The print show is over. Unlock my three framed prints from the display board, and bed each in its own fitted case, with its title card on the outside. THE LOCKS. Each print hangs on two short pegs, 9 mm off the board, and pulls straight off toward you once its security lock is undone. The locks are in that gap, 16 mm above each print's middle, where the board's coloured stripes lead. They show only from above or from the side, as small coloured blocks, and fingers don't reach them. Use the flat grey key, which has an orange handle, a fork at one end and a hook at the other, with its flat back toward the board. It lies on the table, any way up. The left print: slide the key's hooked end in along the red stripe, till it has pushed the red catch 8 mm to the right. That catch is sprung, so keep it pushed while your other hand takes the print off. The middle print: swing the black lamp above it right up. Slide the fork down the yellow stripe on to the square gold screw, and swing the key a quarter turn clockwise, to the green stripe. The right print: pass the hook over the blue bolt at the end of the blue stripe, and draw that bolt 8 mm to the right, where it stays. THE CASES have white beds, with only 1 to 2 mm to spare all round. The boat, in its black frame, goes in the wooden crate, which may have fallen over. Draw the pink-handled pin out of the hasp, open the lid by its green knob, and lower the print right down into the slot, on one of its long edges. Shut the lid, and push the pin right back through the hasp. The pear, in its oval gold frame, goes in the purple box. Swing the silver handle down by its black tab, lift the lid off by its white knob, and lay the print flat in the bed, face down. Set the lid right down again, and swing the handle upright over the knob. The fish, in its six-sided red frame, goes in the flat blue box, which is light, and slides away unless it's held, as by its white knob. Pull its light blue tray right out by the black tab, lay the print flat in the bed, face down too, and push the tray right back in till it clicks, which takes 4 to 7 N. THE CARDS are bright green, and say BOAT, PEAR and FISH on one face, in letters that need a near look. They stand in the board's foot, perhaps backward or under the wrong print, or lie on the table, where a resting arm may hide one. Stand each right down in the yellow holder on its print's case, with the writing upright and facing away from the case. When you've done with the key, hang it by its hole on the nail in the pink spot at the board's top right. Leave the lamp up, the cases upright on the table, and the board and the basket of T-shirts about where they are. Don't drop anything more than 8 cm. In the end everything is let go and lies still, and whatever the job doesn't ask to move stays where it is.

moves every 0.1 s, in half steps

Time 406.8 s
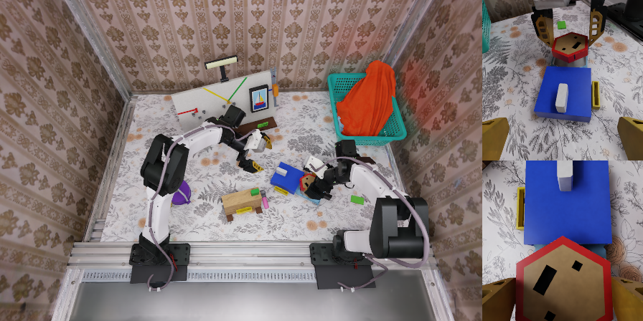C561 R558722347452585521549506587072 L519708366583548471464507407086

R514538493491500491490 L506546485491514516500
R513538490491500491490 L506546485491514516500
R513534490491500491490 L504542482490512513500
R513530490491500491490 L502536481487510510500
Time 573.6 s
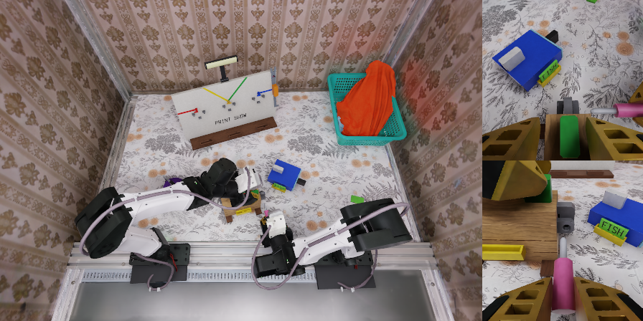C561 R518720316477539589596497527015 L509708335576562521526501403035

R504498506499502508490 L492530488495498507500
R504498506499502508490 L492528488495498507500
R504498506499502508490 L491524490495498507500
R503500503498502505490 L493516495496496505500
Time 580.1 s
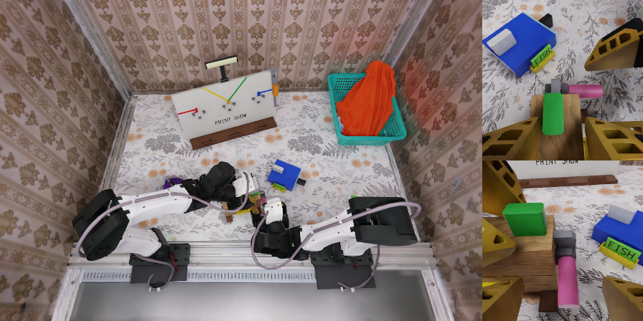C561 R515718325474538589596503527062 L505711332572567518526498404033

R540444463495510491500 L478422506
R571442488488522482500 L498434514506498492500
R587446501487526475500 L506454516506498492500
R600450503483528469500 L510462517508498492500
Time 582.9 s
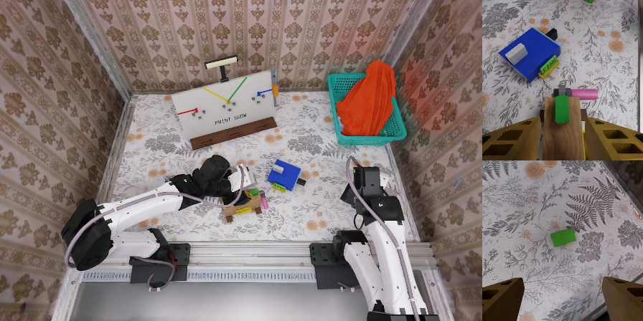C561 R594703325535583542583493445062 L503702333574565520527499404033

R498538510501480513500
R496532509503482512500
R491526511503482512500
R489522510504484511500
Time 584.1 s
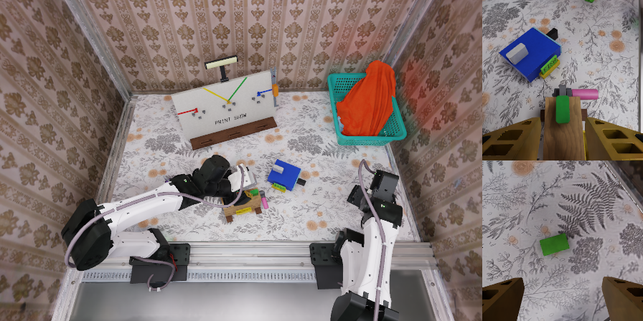C561 R601710326532584544584496445062 L503702333574565520527500404033

R477512503500488509500
R477512503500490509500
R479508502500490509500
R487504501501494507500
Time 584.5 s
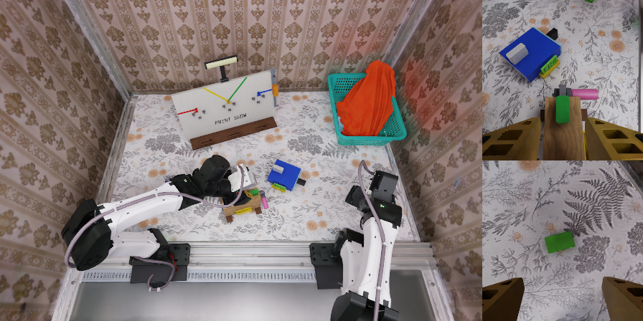C561 R599711327528585545585499448062 L503702333574565520527500404033

R491502500
R495502498
R497502497
hold
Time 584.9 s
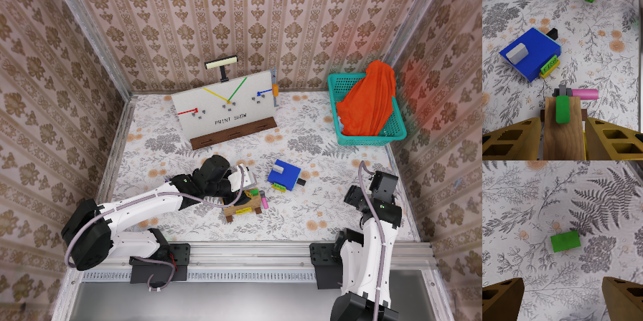C561 R598711327526585546586501450062 L503702333574565520527500404033

hold
R502502496
R502502496
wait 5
R504506502496516505483
R507510505493530510483
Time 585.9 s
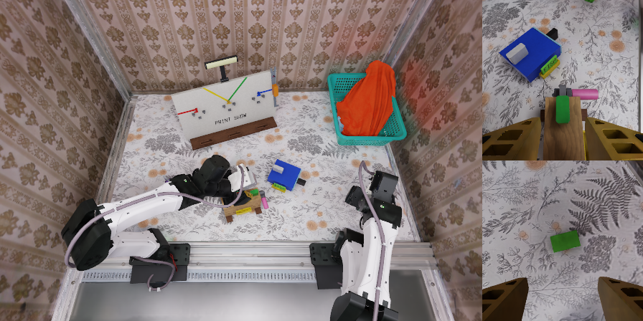C561 R598712327526586545585502448051 L503702333574565520527500404033

R509512509491544516490
R514508513493554516500
R519494517498558514500
R524482526504562511500
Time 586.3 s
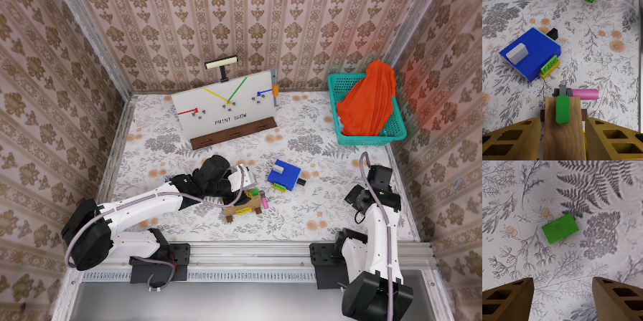C561 R598717327523593530572505431046 L503702333574565520527500404033

R524478530507562510500
R524484530504562511500
R522486529503560512500
R521488531503560512500
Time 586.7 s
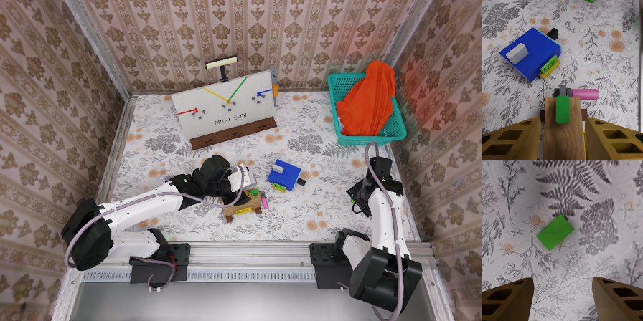C561 R599719329521596520551506414046 L503702333574565520527500404033

R520488529503560512500
R520488529503562512500
R518490528502562514500
R515494526499560517500
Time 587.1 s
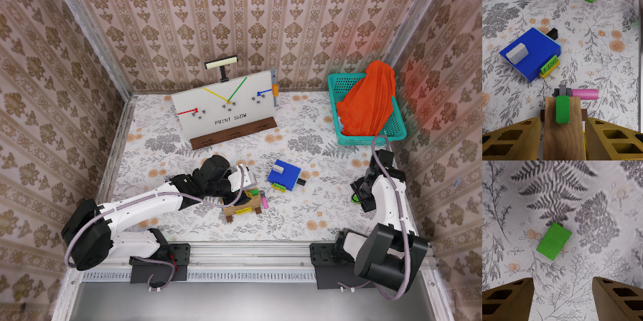C561 R602719331518598512526507404046 L503702333574565520527500404033

R511498525498560519500
R509498524498560519500
R508500521497560521500
R506500520496558520500
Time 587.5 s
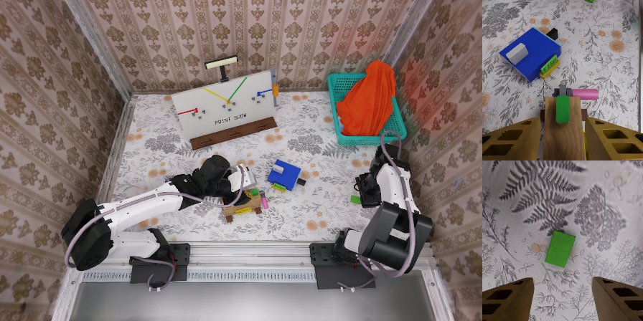C561 R604721335512599506499506400046 L503702333574565520527500404033

R503500517493558521500
R501502513492558523500
R499506506492544518500
R496510500494530513500
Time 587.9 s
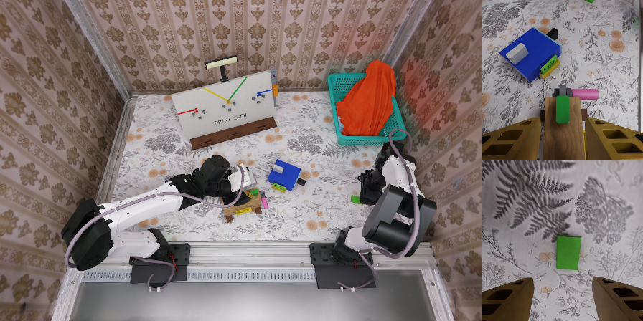C561 R605723337504600502476503403046 L503702333574565520527500404033

R493512497494516508500
R495512498496510505500
R496518498496508505500
R496524498496508505500
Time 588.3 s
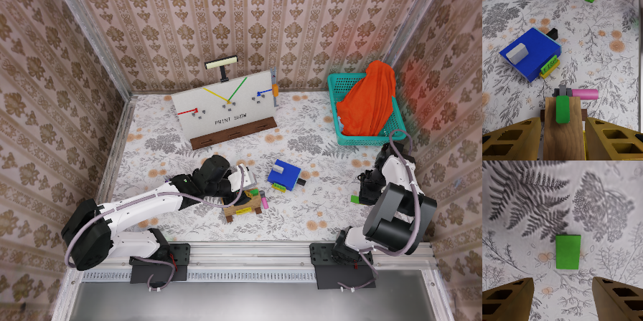C561 R605724337503600502473503404046 L503702333574565520527500404033

R497522497497506503500
R497518497497506503500
R498510499497506503500
R498508499497506503500
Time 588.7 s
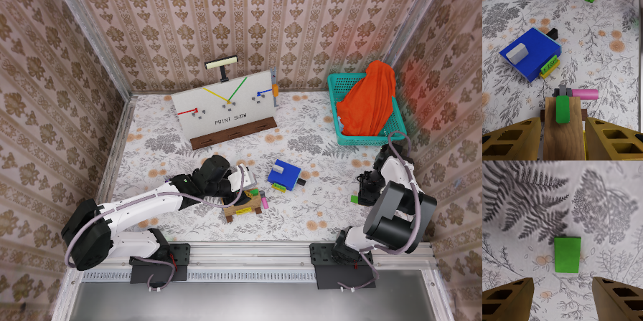C561 R605725337502600502473502404046 L503702333574565520527500404033

R499508497497506503500
R499508497497506503500
R499506497497506503500
R498504499
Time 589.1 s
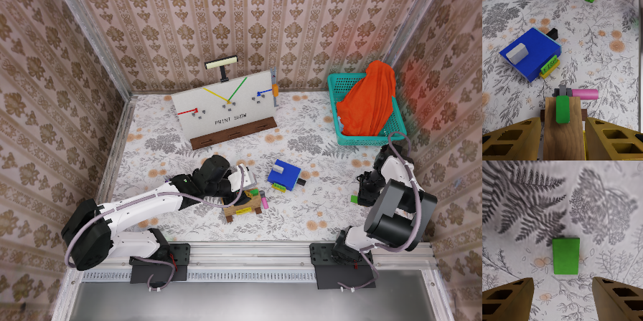C561 R605726337501600501471501404046 L503702333574565520527500404033

hold
hold
hold
hold
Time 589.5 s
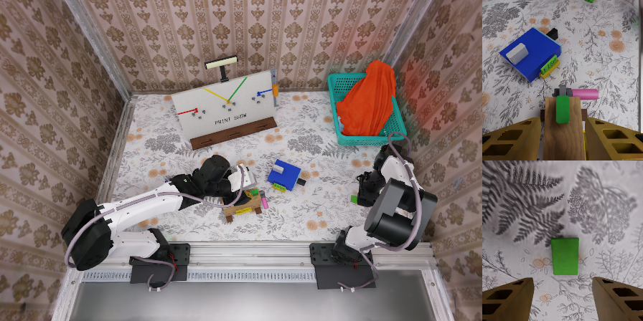C561 R605727337501600500470500405046 L503702333574565520527500404033

R500506500
R500516500
R500526500
R499532497
R499524497
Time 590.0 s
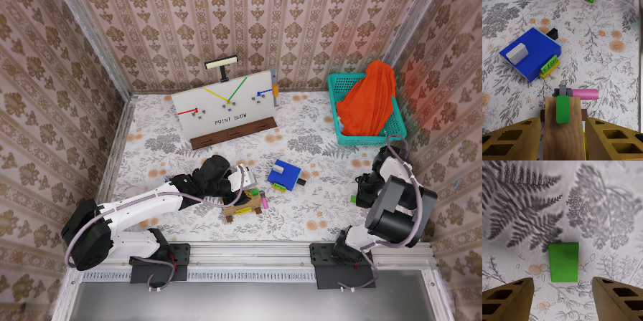C561 R604730336500600499470499405046 L503702333574565520527500404033

R500520500
R501518503
R500522500501498498500
R499524497
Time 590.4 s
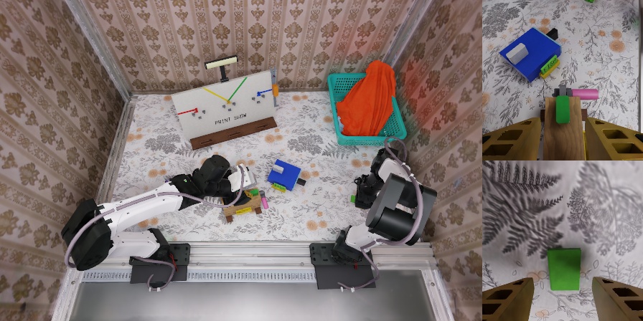C561 R605732336501600500470500405046 L503702333574565520527500404033

R501522498
R500522500
R502516501
R500512500
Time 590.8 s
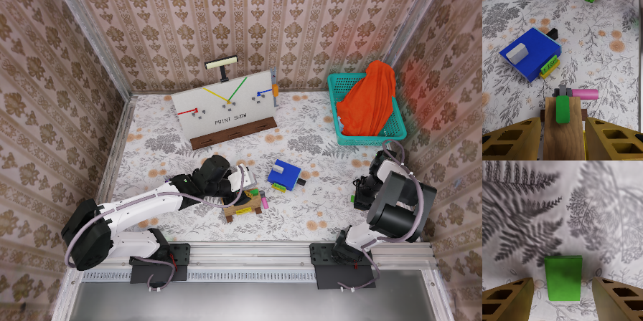C561 R605735336501600500470500405046 L503702333574565520527500404033

R500506500
R499506497
R498506495
R498506495
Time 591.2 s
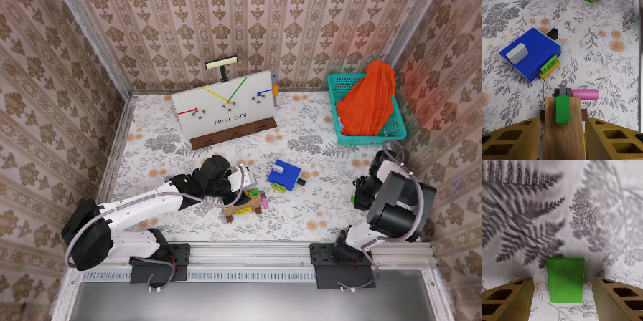C561 R605735336501600500470501405046 L503702333574565520527500404033

R499504497
hold
hold
hold
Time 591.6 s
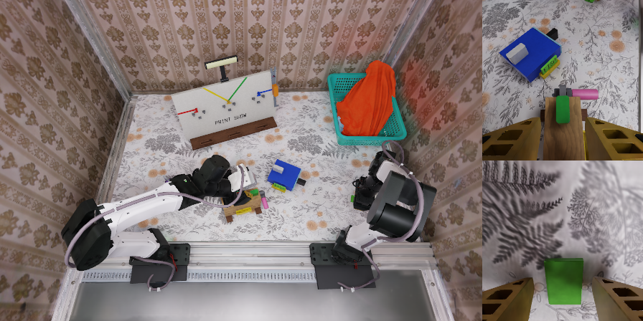C561 R605736336501600500470501405046 L503702333574565520527500404033

hold
R501500498498498499472
R501500498498498499472
R501500498498498499485
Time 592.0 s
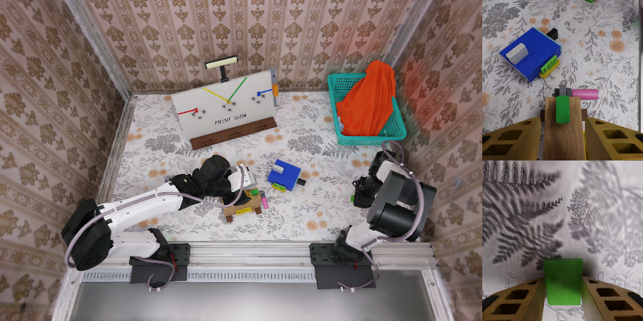C561 R605736336501600500470501405027 L503702333574565520527500404033

R501498498498498499492
R501498498498500499492
R501500498498500499492
R501498498
R501498498
R501498498
R501498498
R501484498 L476494515494490493500
R501470498 L452486534489480486500
R501464498 L447484536485478485500
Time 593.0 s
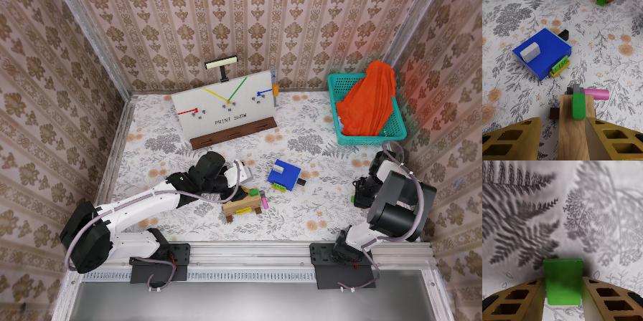C561 R605735336501600498470499405027 L499700338574562526535498406033

R496444505505494498490 L440486528482478481500
R490428509510490498490 L438492521477480479500
R487428510510488498490 L443500514477484483500
R474442515514478498490 L443498516476482481500
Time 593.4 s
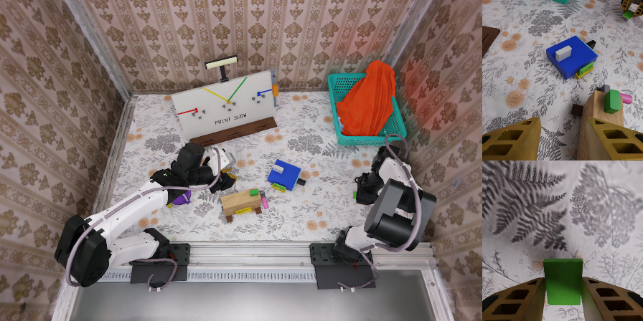C561 R604727337503600502473502404027 L489696347575557535548490413033

R461460513513468499490 L443496514475484478500
R459470513513468499490 L448500510474484480500
R457474514517466501490 L447498511475484478500
R453478512519464502490 L447498511473484477500
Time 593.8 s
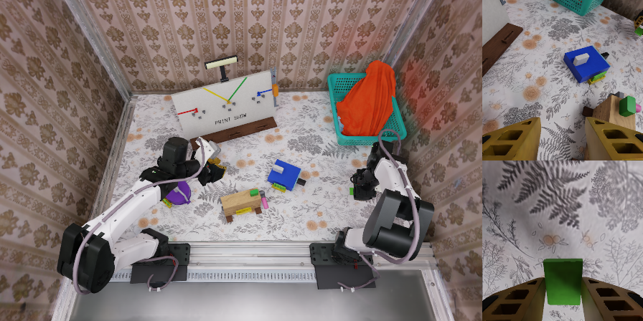C561 R599723340505600508488509401027 L479693353575552541558479421033

R454482510519468502490 L450498509475486478500
R451482516521464503490 L449494512475484478500
R449482521523462503490 L450488515476484474500
R452482525523466503490 L456488515477486477500
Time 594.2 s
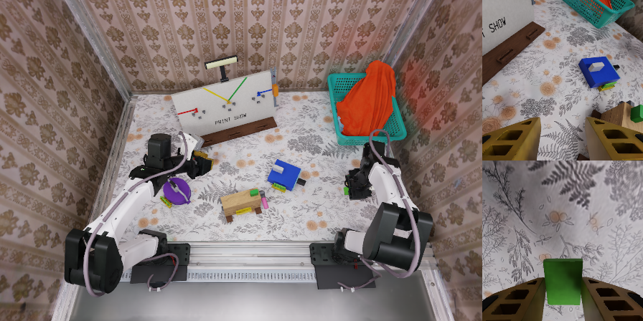C561 R593721340504599513505513401027 L469692359573549547566467433033

R452480529525464502490 L455482522478484475500
R449478530527462503490 L456478526477484472500
R456478531527466503490 L456484524478484475500
R452476534529464504490 L453486527476484474500
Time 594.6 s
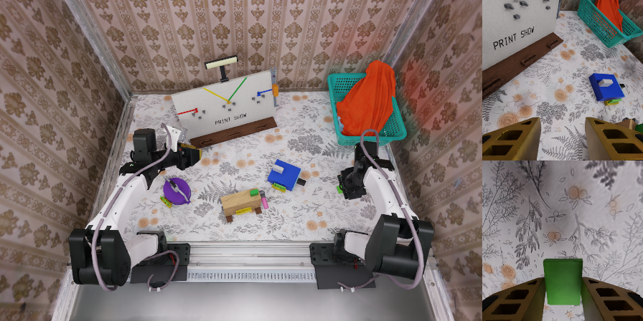C561 R587720341503598520521519404027 L459688365571546554571456444033

R451476535531462505490 L453484527477482472500
R454478534529464504490 L458486525478484475500
R451476535531462503490 L456484526479482473500
R448474538534460502490 L453482532478482471500
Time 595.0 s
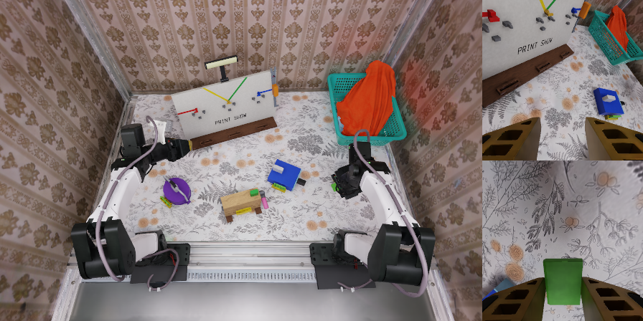C561 R582718343500596527537525410027 L450686372567543560572446457033

R451474537531464503490 L457486529479484473500
R452472540531462503490 L453486532479482473500
R449472541534462502490 L450484533478480471500
R453474538531464503490 L455486528479482473500
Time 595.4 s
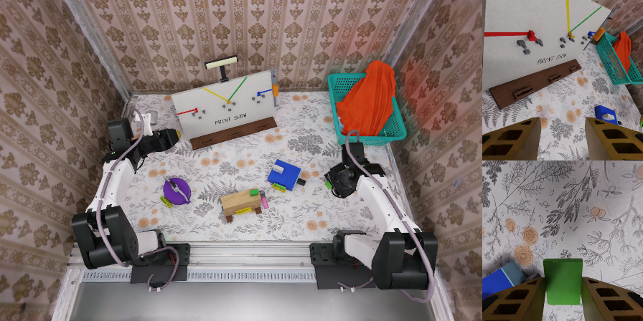C561 R576717346497594534552531420027 L440682379563541566572436472033

R447470540537460501490 L476494515486492478500
R444466543539456500490 L498500499489500484500
R436466546543452497490 L510506493490504487500
R433462547545450496490 L508506492493504490500
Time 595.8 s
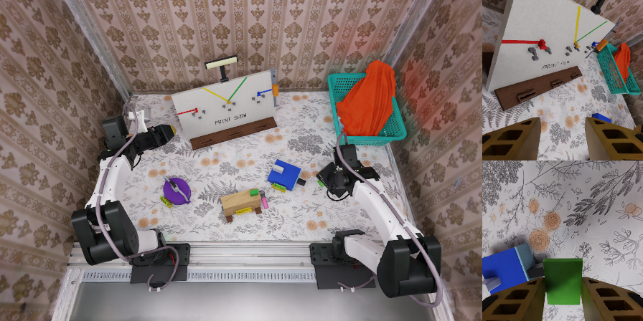C561 R569716348491590542567536436027 L437682380562540567570432477033

R434462550547450497490 L507506494493506490500
R435458552547450497490 L508506492495506491500
R435456552550450496490 L507506494494504493500
R433452553550448496490 L504504495495502496500
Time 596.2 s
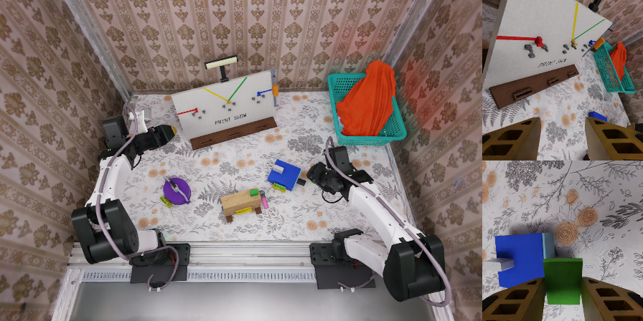C561 R561714351484585550582540458027 L438682380564540566567430476033

R430452550550448496490 L502504496
R429450552551448499490
R427450551551448499490
R428452549551448499490
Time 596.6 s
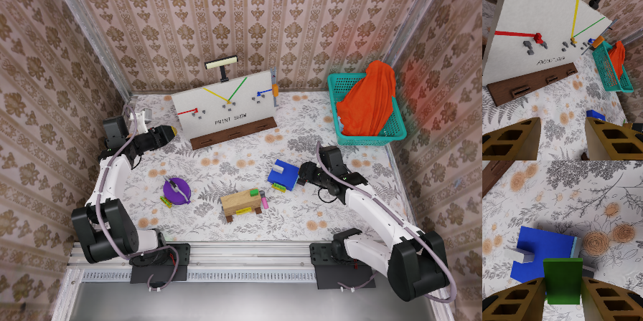C561 R553712355476578558590539484027 L439682379565540565566429477033

R424452547552448497490
R421452544552448497490
R420450543554448498490
R421446544555448498490
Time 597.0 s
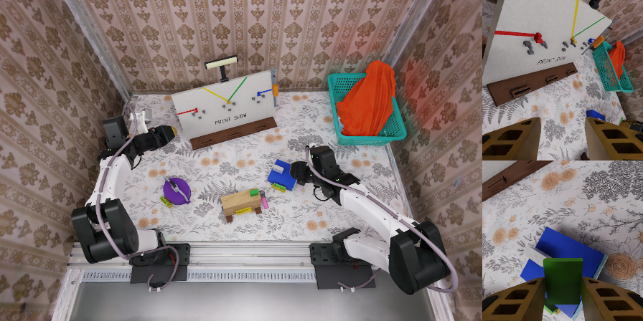C561 R545712359468571563594533510027 L439682379565540565566429477033

R421444544557448499490
R420440543557448499490
R416438542559448500490
R415436539561450501490
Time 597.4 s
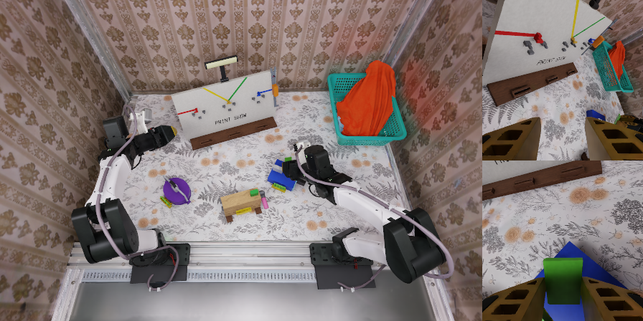C561 R537711363459563566591524534027 L439682379565540565566429477033

R417436535562450499490
R417434533562448499490
R419430534561448501490
R418428532563448502490
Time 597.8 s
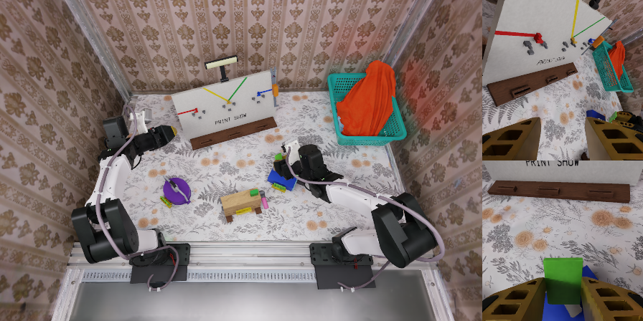C561 R529711366450556566583510555027 L439682379565540565566429477034

R416424531565448502490
R412418531566448503490
R411414533568448504490
R410406535570450505490
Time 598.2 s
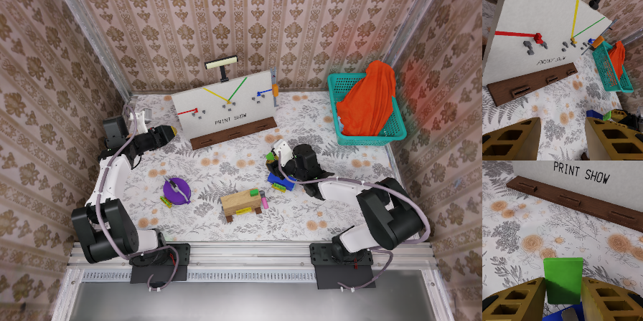C561 R522713369440549563570494571027 L439682379565540565566429477034

R409398536574450506490
R410394535575450509490
R412398531577452510490
R412402526577454510490
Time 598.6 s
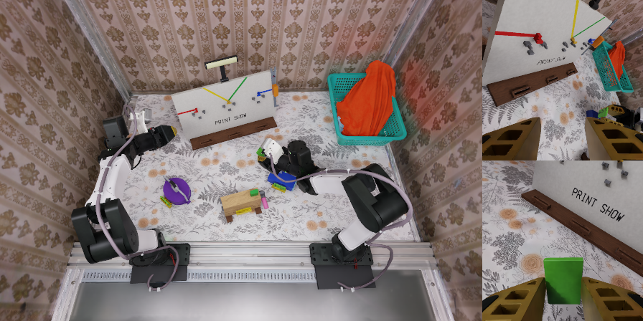C561 R513711373431539560556476579027 L439682379565540565566429477034

R413402523577454510490
R414400521577454510490
R418398523578454511490
R419402519578454511490
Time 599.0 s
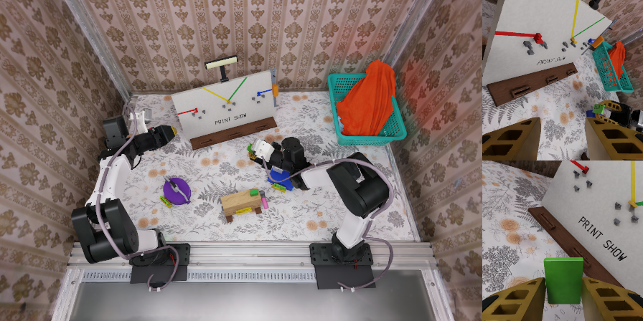C561 R504708378422528556541456580027 L439682379565540565566429477034

R420408513577454508490
R422410509576456507490
R423412505576456507490
R423416505575456509490
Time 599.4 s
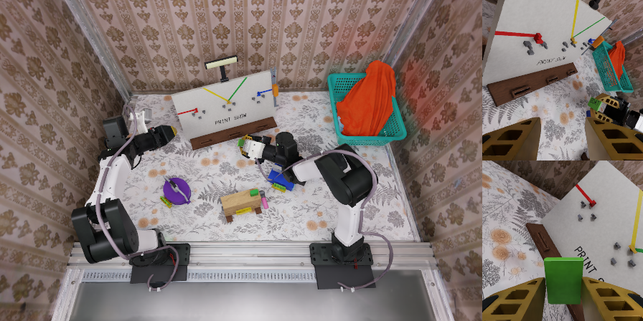C561 R495705382414518548527436572027 L439682379565540565566429477034

R427422503575458509490
R428428501575458509490
R431428498575460509490
R431430498576460512490
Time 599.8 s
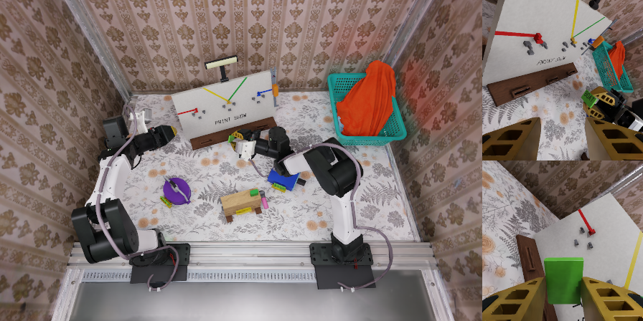C561 R486704386408509538515419557027 L439682379565540565566429477034

R434434495576462512490
R435438493575464514490
R438442492575466514490
R438442492576466516490
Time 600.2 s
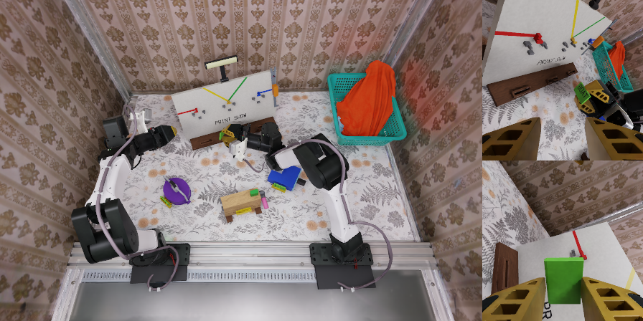C561 R477702389404500527510407536027 L439682379565540565566429477034

R440444491576466516490
R443448490574468515490
R444450488573468513490
R447454487573470513490
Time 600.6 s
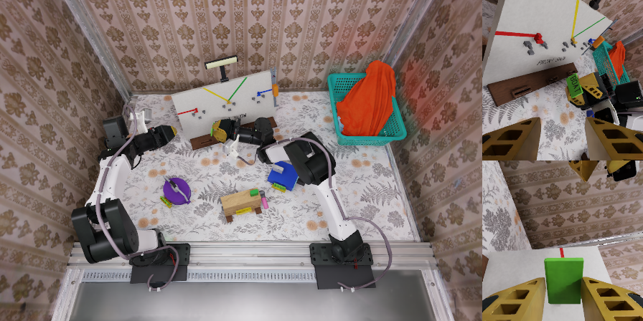C561 R469699393402491515511401510027 L438682379565540565566429477034

R462460481558476513490
R467468481552476510490
R470472480549476508490
R465472485551476509490
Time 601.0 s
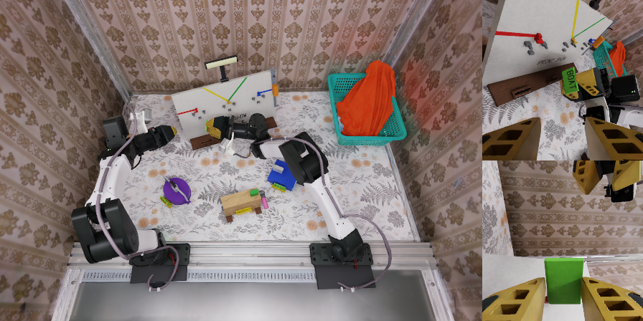C561 R463697394401486504513401490027 L438682379565540565567429477034

R476478481538482508490
R479486478532482506490
R481490478529484504490
R477488483531484505490
